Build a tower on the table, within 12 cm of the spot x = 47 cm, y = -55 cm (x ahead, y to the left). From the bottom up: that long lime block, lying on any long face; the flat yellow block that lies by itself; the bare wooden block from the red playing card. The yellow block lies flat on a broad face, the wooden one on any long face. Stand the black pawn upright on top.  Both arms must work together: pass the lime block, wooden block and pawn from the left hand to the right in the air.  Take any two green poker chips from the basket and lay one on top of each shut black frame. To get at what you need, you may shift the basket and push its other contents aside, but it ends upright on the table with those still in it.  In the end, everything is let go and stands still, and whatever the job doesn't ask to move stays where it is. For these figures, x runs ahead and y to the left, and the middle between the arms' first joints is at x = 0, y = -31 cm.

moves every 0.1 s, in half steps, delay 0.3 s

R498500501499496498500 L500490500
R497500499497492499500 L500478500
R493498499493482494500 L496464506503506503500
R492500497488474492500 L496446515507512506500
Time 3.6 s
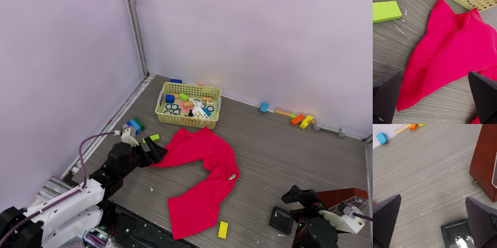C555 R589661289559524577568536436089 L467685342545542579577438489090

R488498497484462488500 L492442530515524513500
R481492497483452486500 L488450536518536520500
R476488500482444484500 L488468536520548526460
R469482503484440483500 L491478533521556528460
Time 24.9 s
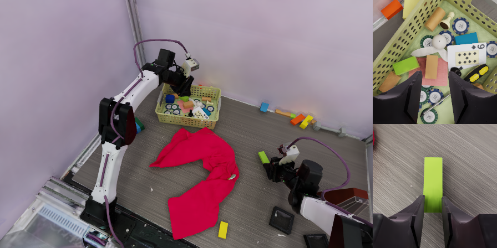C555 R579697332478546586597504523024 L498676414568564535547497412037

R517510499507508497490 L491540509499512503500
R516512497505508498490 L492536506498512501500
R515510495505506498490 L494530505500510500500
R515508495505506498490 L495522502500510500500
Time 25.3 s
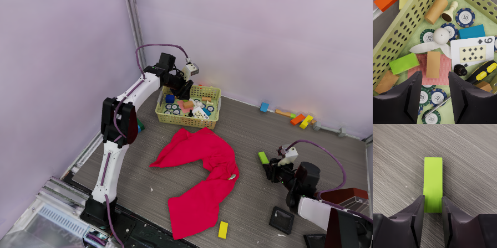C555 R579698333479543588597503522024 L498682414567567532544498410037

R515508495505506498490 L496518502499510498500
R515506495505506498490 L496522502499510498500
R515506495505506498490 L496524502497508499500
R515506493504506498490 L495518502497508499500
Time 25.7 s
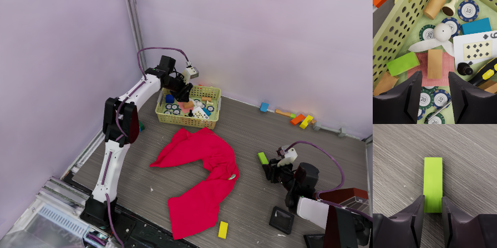C555 R580699334479543588597502522024 L497684414568567530542499409037

R515504493504506498490 L495510502499506498500
R515504493503506497490 L495504504
R515504493503506497490 L495502502
R515502493503506497490 L495502502
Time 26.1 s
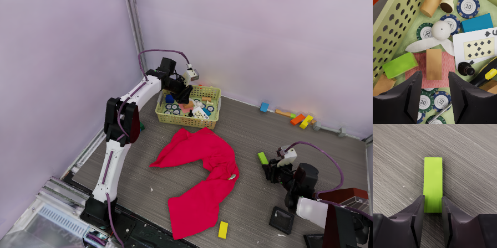C555 R580700334479543588597502522024 L498687414568568528539499408037

R511502495 L495502502
R505502498 L495502502
R502502499
hold
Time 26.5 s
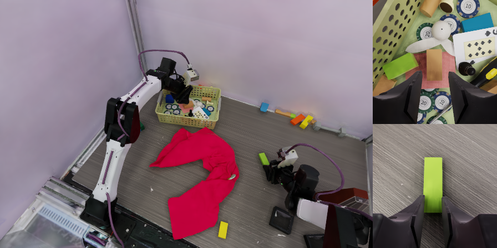C555 R581700333481541589598501521024 L497687414568567528538499408037

hold
hold
hold
hold
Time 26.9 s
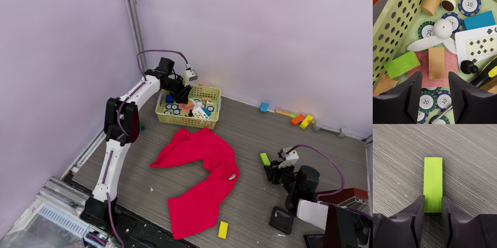C555 R582700333482541589598500520024 L497688415569567527538498407037

hold
R497500499500498500517
R497500499500498500517
R497502499500498500515
R500502500
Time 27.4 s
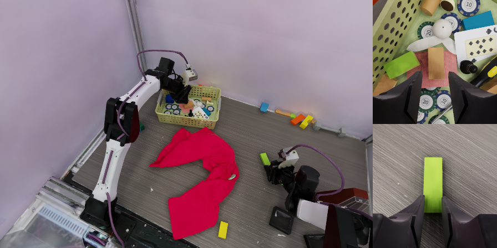C555 R582700333482541589598500520031 L497688415569567527538498407037

R500502500
hold
hold
R500490496
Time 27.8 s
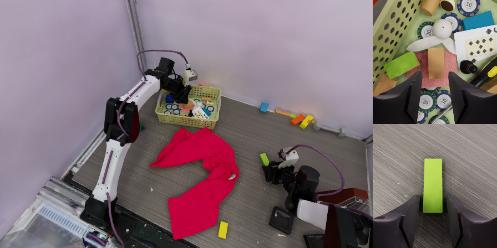C555 R582700333482542589598501520039 L497688415569567527538498407037

R501478493
R501444488
R503410483
R503380481
R501364488
R492392486500502500500
R479426479496504502500
R461462456488508503500
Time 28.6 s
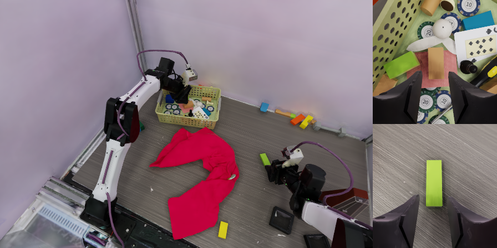C555 R582686330483541589598500519039 L497688415569567527538498407037

R447480440484512503500
R434488426482516504500
R434492422481520502500
R454494435486522502500
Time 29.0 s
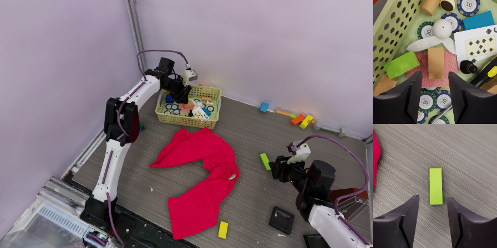C555 R577680325485545588599501517039 L497688415569567527538498407037

R458496436485524500500
R459500433483526501500
R458500431483524501500
R455498428483524501500
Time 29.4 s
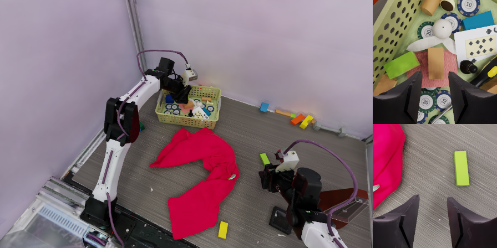C555 R567680316488550586599502512039 L497688415569567527538498407037

R458500425483528501500
R457506423481528502500
R455506419480530500500
R461506419480532500500
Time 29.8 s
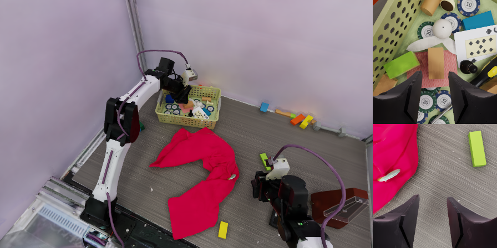C555 R558680307494557582600502506039 L497688415569567527538498407037

R462508416480534500500
R483502438487530499500
R485496441488532499500
R479488444490532498500
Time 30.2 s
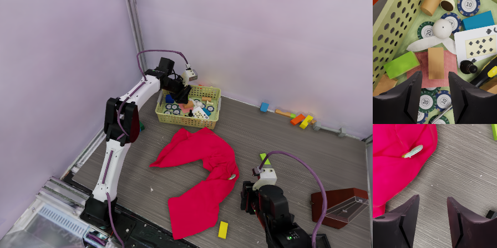C555 R547681296498565576600503500039 L497688415569567527538498407037

R466482439490532498500
R454478435491530500500
R465482437488534499500
R479490444489534496500
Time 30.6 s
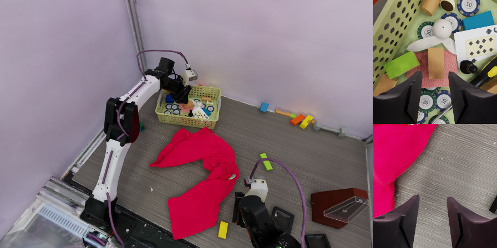C555 R540683286504571570600502493039 L497688415569567527538498407037

R489494450491532495500
R495494460496528495500
R497492469498526496500
R498490477501522497500
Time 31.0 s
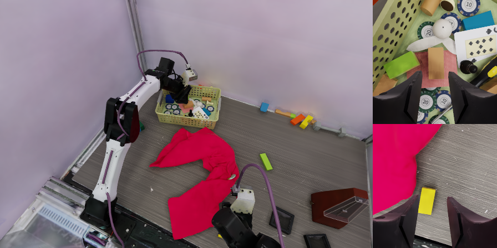C555 R531684276510577563599501484039 L497688415569567527538498407037

R504484489503518497500
R506488495505514496500
R507490497505512496500
R503492497506508495500
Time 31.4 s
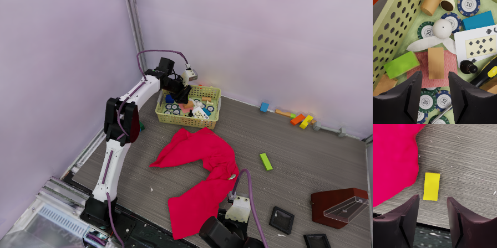C555 R528685272514579560598500478039 L497688415569567527538498407037

R503494497506508495500
R506492499506508495500
R510494502506508495500
R512496503506506493500
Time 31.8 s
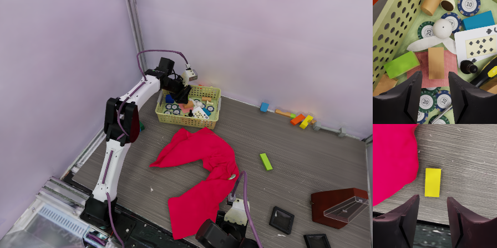C555 R527687271515579559597500475039 L497688415569567527538498407037

R512494503506504493500
R515492504506504493500
R513492505506504493500
R513490505506504493500
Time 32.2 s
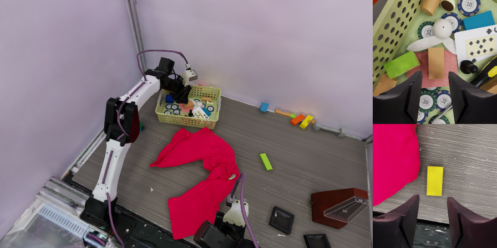C555 R527687270515580558597501474039 L497688415569567527538498407037

R512490503506504493500
R512490503506504495500
R510492502505502496500
R507494501
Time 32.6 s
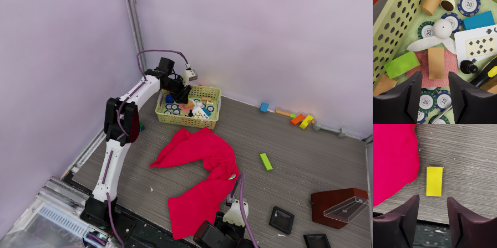C555 R527687271516579559596500473039 L497688415569567527538498407037

R504494500
R502496499
R499496498
R497496499
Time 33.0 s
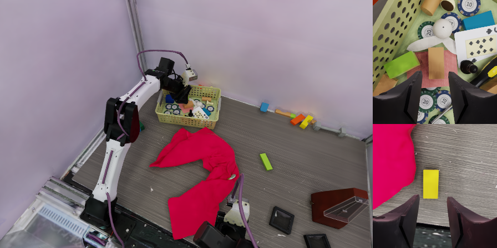C555 R529687271519578560596498472039 L497688415569567527538498407037

R496496500
R496498502
R498498501
hold
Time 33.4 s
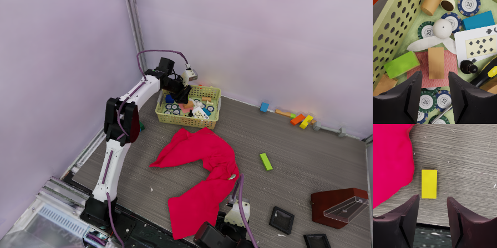C555 R529687271519577560596498472039 L497688415569567527538498407037

R496504502
R495508502
R491526504
R489540505
R490554502
R496562500
R496556500
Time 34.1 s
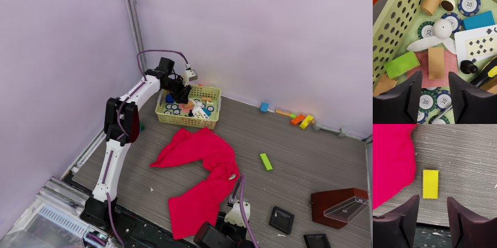C555 R528688271518577561596499472039 L497688415569567527538498407037

R495542502
R495536502
R496534502
R499536498
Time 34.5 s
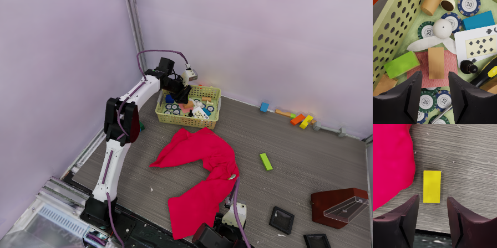C555 R528694271519577560596499472039 L497688415569567527538498407037

R501534497
R503534497
R503532497
R503530497
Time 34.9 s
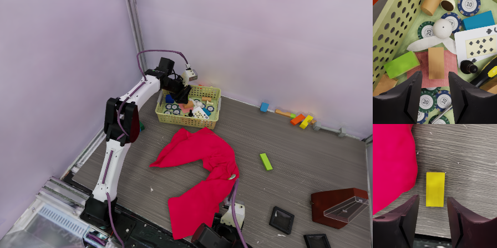C555 R527696272518577561596500472039 L497688415569567527538498407037

R503526497
R503520497
R505518496
R506518495
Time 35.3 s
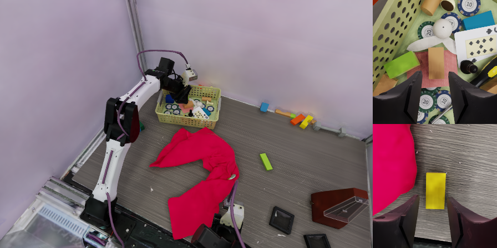C555 R527698272518577561596500472039 L497688415569567527538498407037

R506520495
R506516495
R503510497
hold
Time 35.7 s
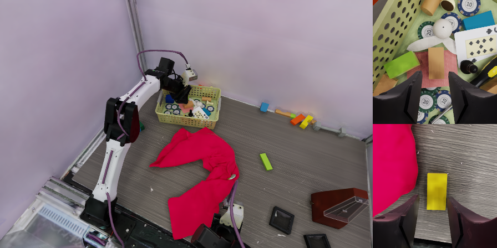C555 R527699272518577561596500472039 L497688415569567527538498407037

hold
hold
hold
R500500500500502500476
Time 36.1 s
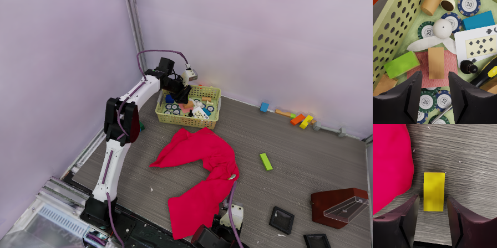C555 R527700271518577561596499472039 L497688415569567527538498407037

R502502499500502500476
R502500499500502500482
R502500499500500500491
R502500499499500498491
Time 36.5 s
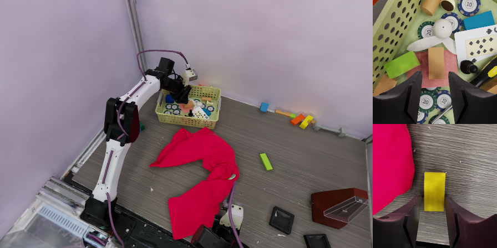C555 R527700271518577561596499472025 L497688415569567527538498407037

R502500499499500498491
R502488499
R502476499
R502442499
R500408500
R498386510
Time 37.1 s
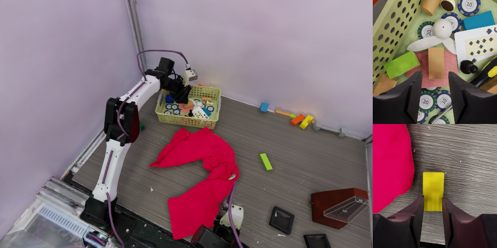C555 R528700271520578560596498472025 L497688415569567527538498407037

R503384512
R527420521499494498490
R544450531496490495490
R561474547496486495490
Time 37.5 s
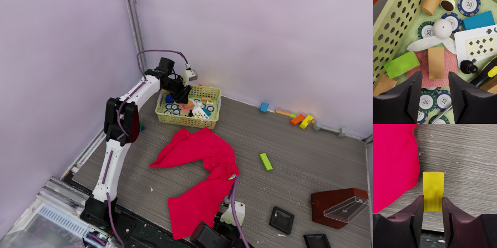C555 R526687273517577562596501472025 L497688415569567527538498407037

R557482558496478500490
R536488552497476503490
R530494557499470503490
R527494565500468504490
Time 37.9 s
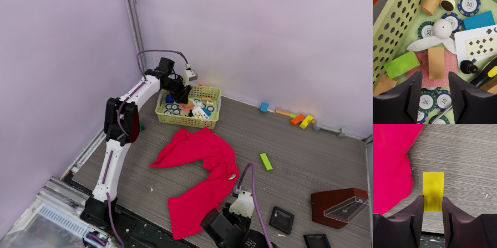C555 R535682279521577560595498470025 L497688415569567527538498407037

R532494571502468505490
R538492579502468505490
R534494581502464505490
R533496584502464505490
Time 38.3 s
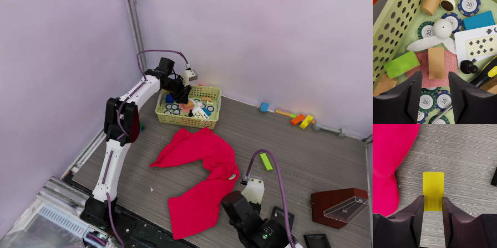C555 R544682287518578559597497476025 L497688415569567527538498407037

R514486570506468508490
R512474580512468508490
R514466590515468509490
R531466602515468509490
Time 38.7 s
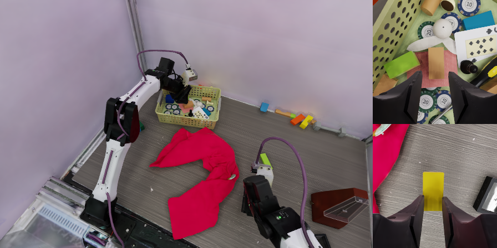C555 R554686295513582556599495485025 L497688415569567527538498407037

R526468587515474509490
R523468586514470507490
R524466588516468506490
R537466602516468506490
